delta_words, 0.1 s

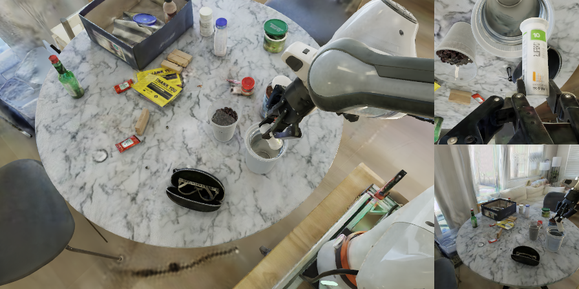R 116 610 347, -45 89 -9, 13 -4 -99, 29. Camera 844, 0 89 45, 100 0 0

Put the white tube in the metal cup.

R left 2 up 3 away 11 tipaway 1 ccw 2 tipleft 2 close 29
